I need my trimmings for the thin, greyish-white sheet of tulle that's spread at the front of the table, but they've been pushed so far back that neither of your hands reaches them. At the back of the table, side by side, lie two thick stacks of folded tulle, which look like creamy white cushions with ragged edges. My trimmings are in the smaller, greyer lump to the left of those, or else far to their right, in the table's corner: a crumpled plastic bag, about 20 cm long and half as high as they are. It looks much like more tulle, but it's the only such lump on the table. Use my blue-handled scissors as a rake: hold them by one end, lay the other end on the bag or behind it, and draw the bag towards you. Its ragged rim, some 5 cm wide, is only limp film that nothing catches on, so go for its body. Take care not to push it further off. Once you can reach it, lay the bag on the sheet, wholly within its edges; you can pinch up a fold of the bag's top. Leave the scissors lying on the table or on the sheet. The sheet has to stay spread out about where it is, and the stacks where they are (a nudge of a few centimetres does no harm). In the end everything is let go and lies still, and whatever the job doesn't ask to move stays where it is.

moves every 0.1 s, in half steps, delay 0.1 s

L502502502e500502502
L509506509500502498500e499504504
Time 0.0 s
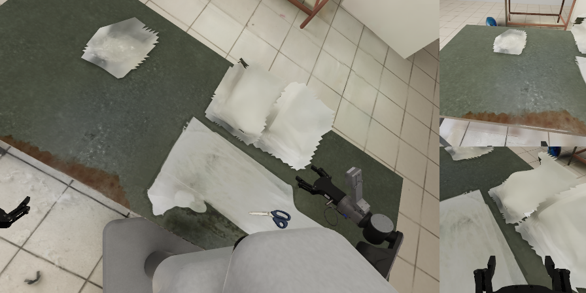C563 R649690302457556570584498554071e639668187 L443694271523560577596498472071e484663162

L521510521503502494500e501510510
L532516532505504491500e500514514
L545522542506506487500e502518518
L558526552508506485500e501522524
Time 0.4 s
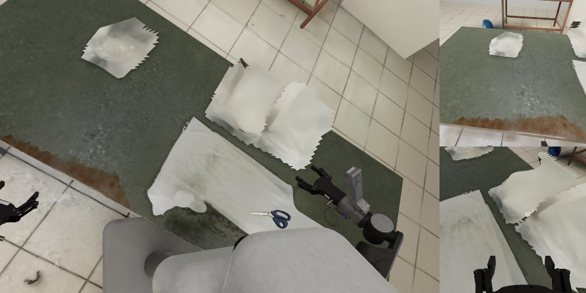C563 R649690302457556570584498554071e639668187 L449697277529556577595493470071e484666165

L571526562508508485500e502526529
L584526569508512483500e502530534
L597524575509514481500e501532540
L611520579509514481500e502532543
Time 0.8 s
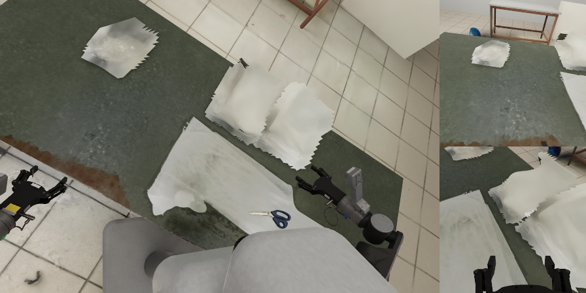C563 R649690302457556570584498554071e639668187 L465702290540548578591484463071e485671171

L627516581509516481500e502532547
L641510581509520479500e501532553
L653504579509524481500e501532557
L664498574510524483500e502530561
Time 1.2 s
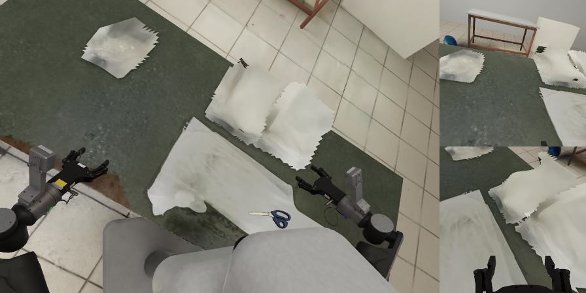C563 R649690302457556570584498554071e639668187 L492705306556538574583475450071e485677181

L673490565510526483500e502528561
L683486552508530485500e502526565
L688480541508530489500e501522569
L692478527507532491500e501520569
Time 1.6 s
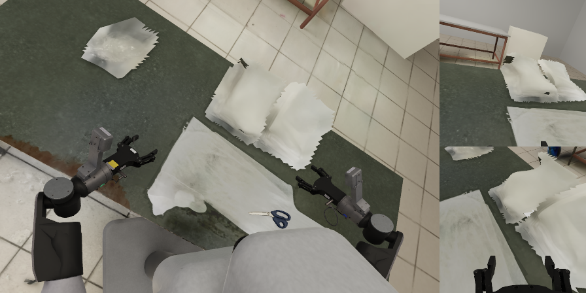C563 R649690302457556570584498554071e639668187 L522704316570529565572471437071e485681192

L692476509509534495500e503516571
L688478494508534499500e503512571
L683480476508534501500e501508571
L672488462510534503500e501506569
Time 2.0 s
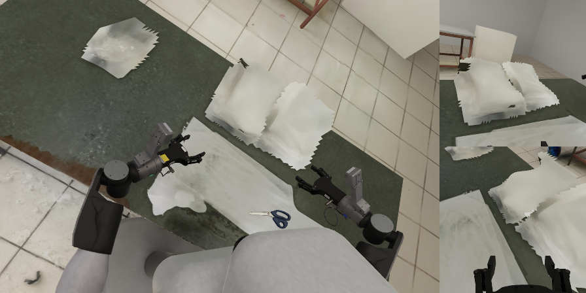C563 R649690302457556570584498554071e639668187 L565700316585525547553473419071e485684207

L662494449509534505500e501502569
L647502437509534509500e501498567
L632510429511534511500e502496565
L615520422510532513500e500494563
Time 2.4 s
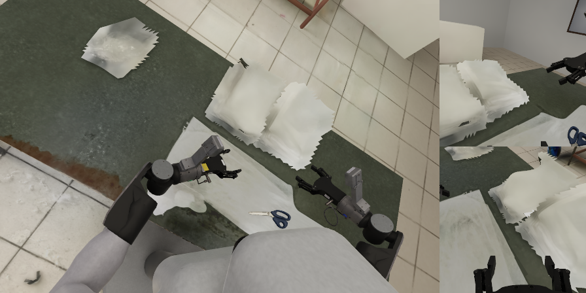C563 R649690302457556570584498554071e639668187 L591701306591527530536480409071e485684218

L597530420510528515500e500490559
L581536422512528516500e499490554
L564540424512526516500e501488551
L548544430512522518500e500488546
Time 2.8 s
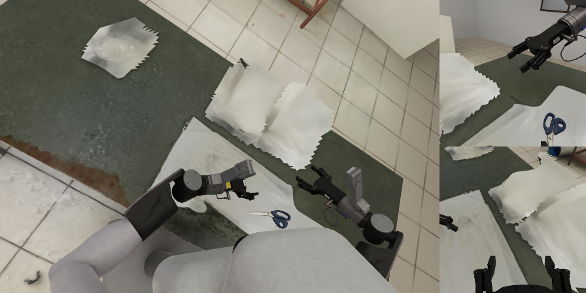C563 R649690302457556570584498554071e639668187 L610707291592535515519490402071e485683229

L537546434510520515500e500488542
L526546443510518515500e501488538
L516542452510516513500e500488532
L509536461509514511500e501490526
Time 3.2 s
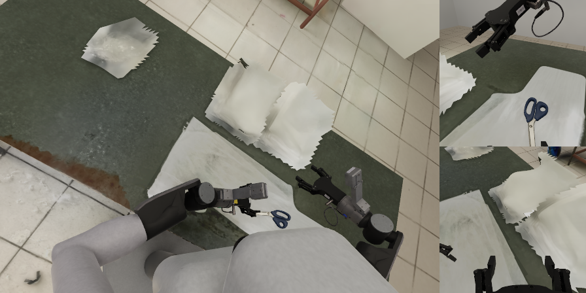C563 R649690302457556570584498554071e639668187 L616717278589545505507498400071e485680237

L506530471507510509500e501492522
L503522480505508507500e502494516
L502512486503506504500e501496510
L503504496e501498504
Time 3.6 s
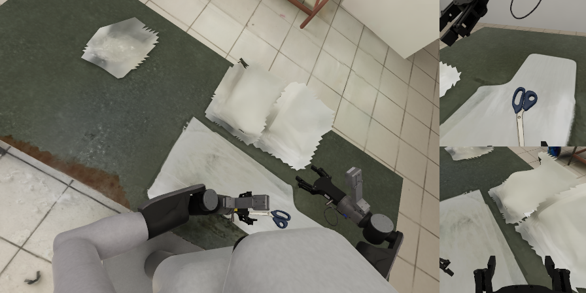C563 R649690302457556570584498554071e639668187 L617723272586550501500503400071e485679241

hold
hold
hold
hold
L508506499500500500460
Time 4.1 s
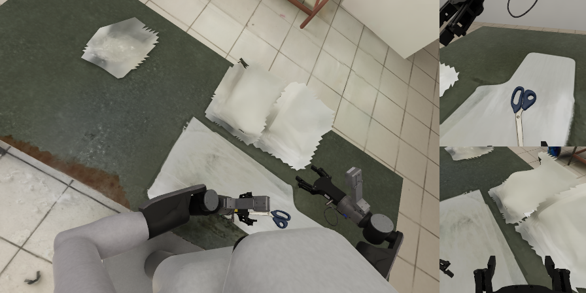C563 R649690302457556570584498554071e639668187 L617723272586550501500503400071e486679241

L514514498500500500460
L533532492498500498469
L550548488498500498488
L548554486
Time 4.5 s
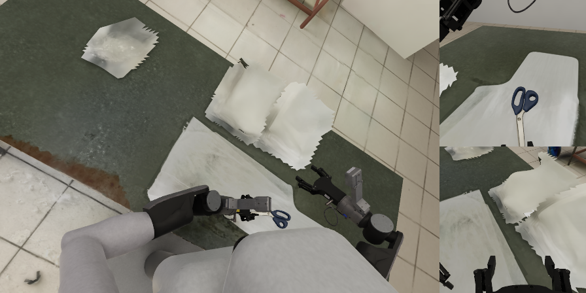C563 R649690302457556570584498554071e639668187 L623729272587550501500503400028e491680241

L542550487
L523542493
L511532493
L503524496
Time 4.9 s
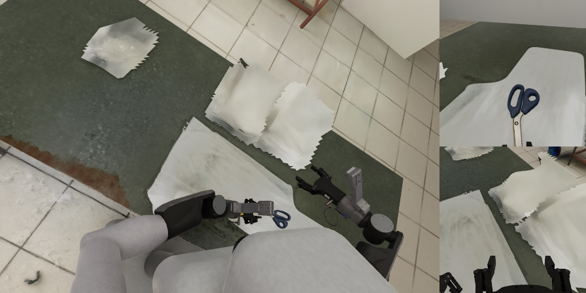C563 R649690302457556570584498554071e639668187 L628737271587550501500503400028e499681241

L503520496
L501514496
L497512496
L495512495
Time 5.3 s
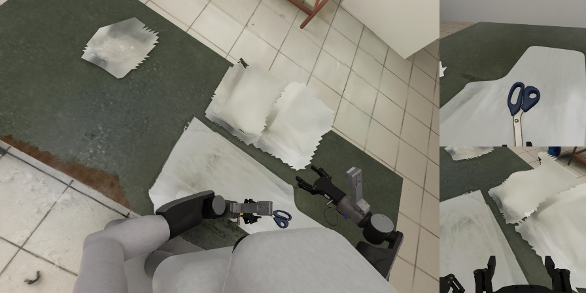C563 R649690302457556570584498554071e639668187 L629738271587549501500503400027e500681241

L495512495
L495512495
L495512495
L495510495
L495510495
L495510495
L495510495
L495510495
L495510495
L495510495
L495510495
L495510495
L495510495
L495510495500500502473
L495510495500500502473
L494510499499500504484
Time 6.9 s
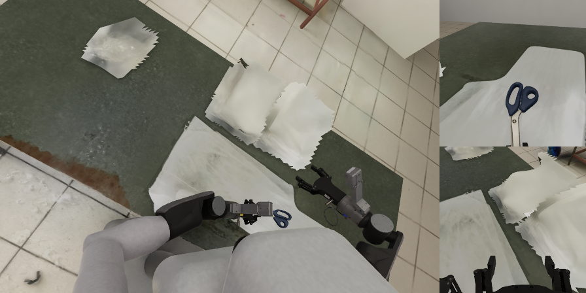C563 R649690302457556570584498554071e639668187 L630738270587549501499503400012e500681240

L494508501499500504489
L494508501500500502489
L494508501500500502489
L494508501
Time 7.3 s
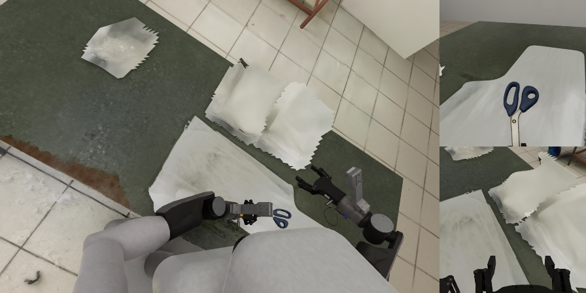C563 R649690302457556570584498554071e639668187 L630738270587549501499503400012e500681240

L496506501
L496506501
L496506501
L496506501
L496506501
L496506501
L496506501
L496506501
L496506501
L496506501
L496506501
L496506501
L494498503
L492488503
L489464507
L491440509
L496420512
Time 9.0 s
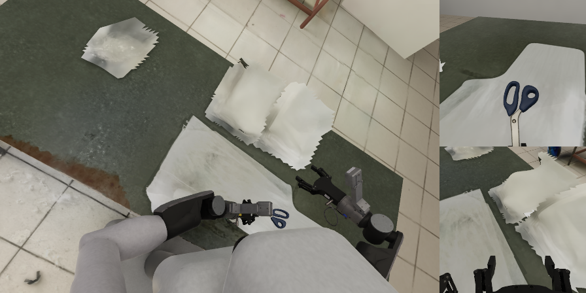C563 R649690302457556570584498554071e639668187 L626735271585553501500502400012e497681241

L501414510501500492490
L501432508501500494490
L503448506
L508466503
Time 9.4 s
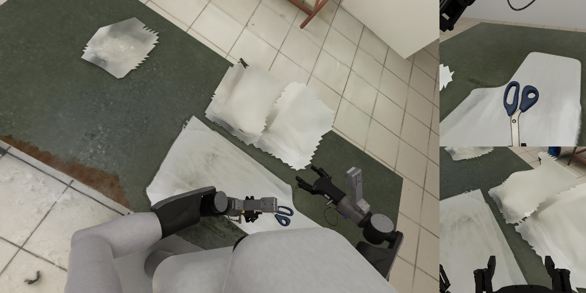C563 R649690302457556570584498554071e639668187 L625726272585552501500502400012e493680242

L508476503503500494490
L508480501
L510480501
L510480499
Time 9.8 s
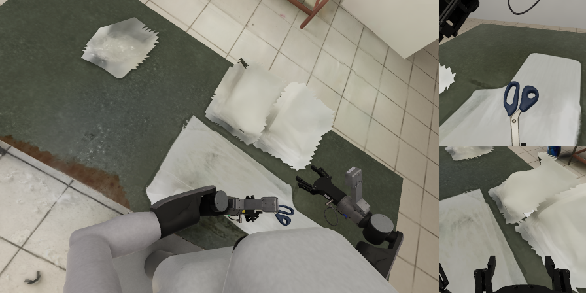C563 R649690302457556570584498554071e639668187 L624725272585552501500502400012e492680242

L510480499
L508484501
L506490501
L504494501
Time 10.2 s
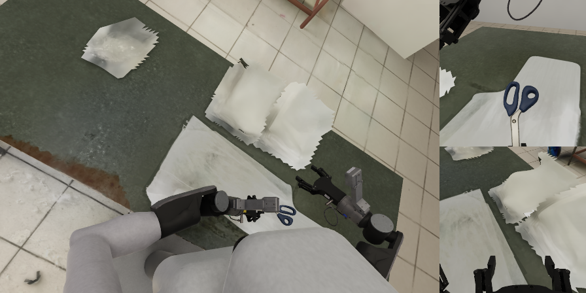C563 R649690302457556570584498554071e639668187 L625723272586550501500503400012e492680242

L502496500
hold
hold
hold
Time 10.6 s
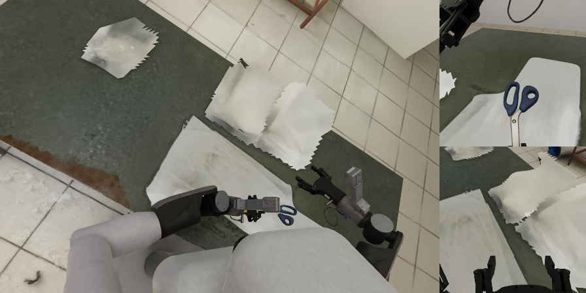C563 R649690302457556570584498554071e639668187 L625722272587550501500503400012e492680242

hold
L489496505500498500490
L481492510498496500490
L452488524497488504490
L431480533497482504490
L407470544496476503490
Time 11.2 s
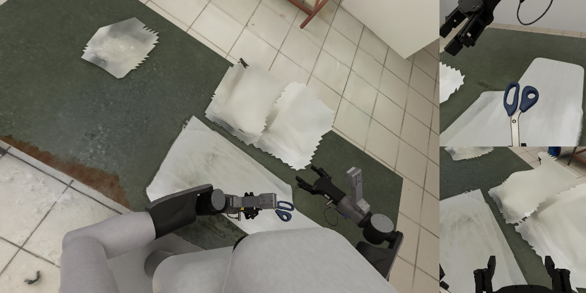C563 R649690302457556570584498554071e639668187 L618719276586550507507502400012e485679240

L393466550494474503490
L384462555496472503490
L384462555495470505490
L384462555495470505490
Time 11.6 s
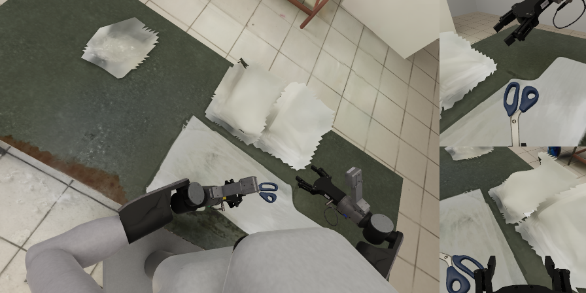C563 R649690302457556570584498554071e639668187 L596711288582553522527498404012e471676233

L384462557495470505490
L385468564495470505490
L386470566495470505490
L388476572495468505490
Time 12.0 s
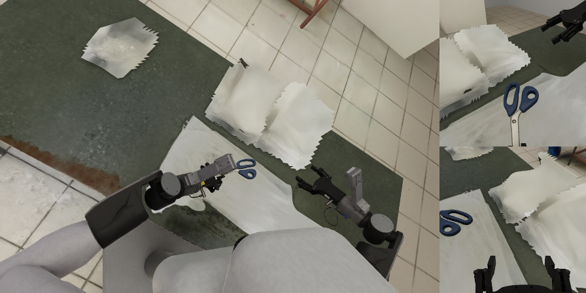C563 R649690302457556570584498554071e639668187 L573703300574556537547496412012e461672227

L389480578495466505490
L390486582495466505490
L394490585495466505490
L395496591493466507490
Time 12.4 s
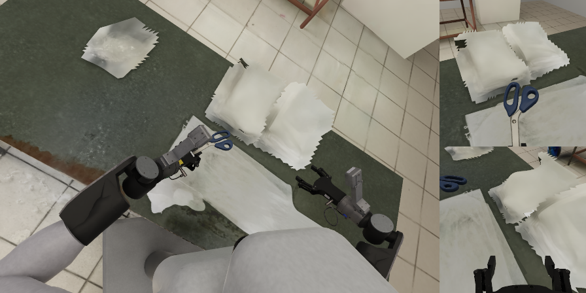C563 R649690302457556570584498554071e639668187 L552699317562560551567495426012e458671225

L399500594493466507490
L406498601495464505490
L410502603496464503490
L414508606496466503490e520500547
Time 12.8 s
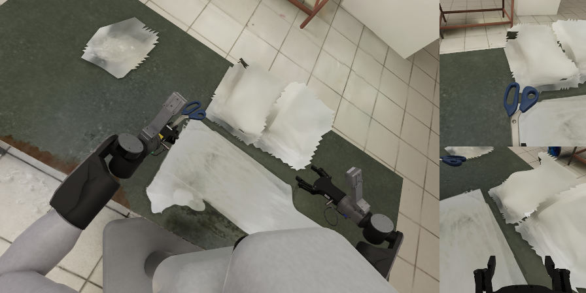C563 R649690302457556570584498554071e639668187 L532699336545565562583495445012e460671229

L416510606493466505490e521496557
L417512608493466505490
L421512609496466503490
L419516608495464505490
